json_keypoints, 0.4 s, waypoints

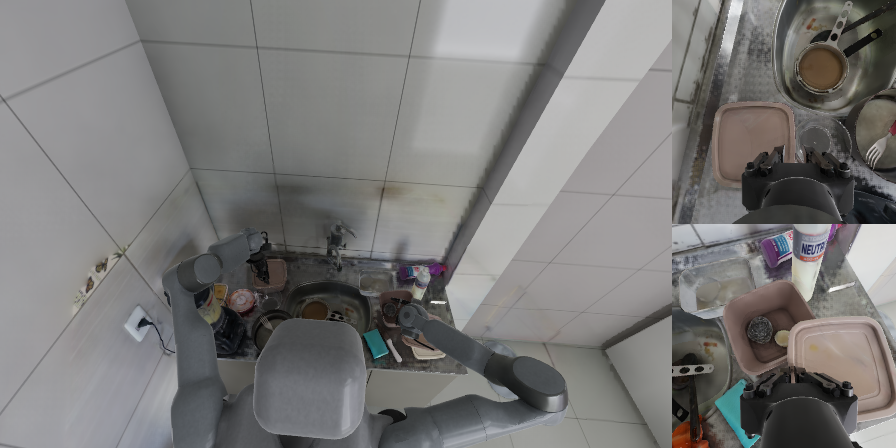R 449 -351 249, 37 -10 -92, -27 -96 0, 9. L 605 264 266, 3 -13 -99, -97 -23 0, 30. Camera -97 -69 1400, 69 3 -72, 7 -100 3
{"right": {"points": [404.9, -338.0, 360.1, 453.3, -336.7, 249.3, 445.6, -364.4, 249.4]}, "left": {"points": [601.0, 279.4, 384.4, 580.7, 257.9, 265.4, 629.6, 269.4, 265.6]}}

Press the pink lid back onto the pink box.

{"right": {"points": [429.9, -296.8, 361.0, 476.5, -288.0, 250.3, 476.3, -308.0, 250.4]}, "left": {"points": [601.1, 279.3, 384.6, 581.0, 257.7, 265.6, 629.6, 269.2, 265.8]}}
